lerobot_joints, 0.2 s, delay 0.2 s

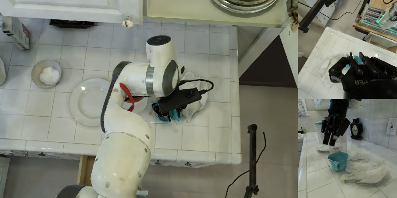R joints -11 12 -5 -109 -17 98 -32, 453 -211 363, -45 -20 -87, -38 93 -2, 35. Camera 229 -123 1378, 27 0 -96, 2 -100 0
{"j1.pos": -10.8, "j2.pos": 11.7, "j3.pos": -5.3, "j4.pos": -109.4, "j5.pos": -17.4, "j6.pos": 97.9, "j7.pos": -32.2, "grip.pos": 40}

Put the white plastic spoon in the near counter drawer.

{"j1.pos": -10.5, "j2.pos": 14.4, "j3.pos": -5.2, "j4.pos": -109.3, "j5.pos": -17.8, "j6.pos": 98.1, "j7.pos": -31.9, "grip.pos": 40}
